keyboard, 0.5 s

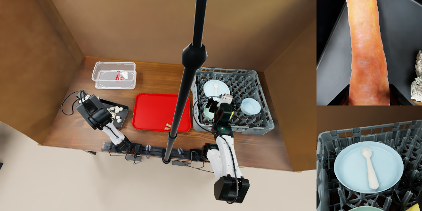R 378 760 435, 31 35 89, 94 0 -33, 94. L -407 958 443, -6 98 20, 98 2 21, 35. Camera 992, 1 88 47, 100 -1 0

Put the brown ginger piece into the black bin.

L> a1 r10 w2 i1 j1 z25
